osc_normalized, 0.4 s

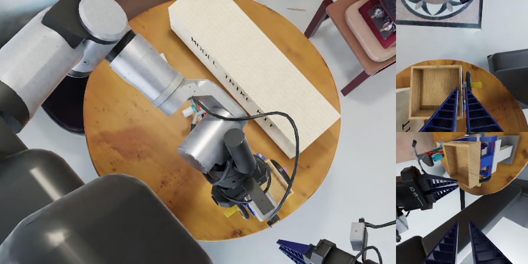R 250 -192 276, -23 78 -58, -14 -61 -78, 21. L 265 -85 215, -5 -51 -86, -99 11 -1, 14. Camera 166 -33 1312, 11 12 -99, 74 -67 0

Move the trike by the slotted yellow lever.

[0.000, 0.000, 0.000, 0.000, 0.000, 0.000, 0.59, 0.006, 0.047, 0.089, 0.000, 0.000, 0.000, 0.74]
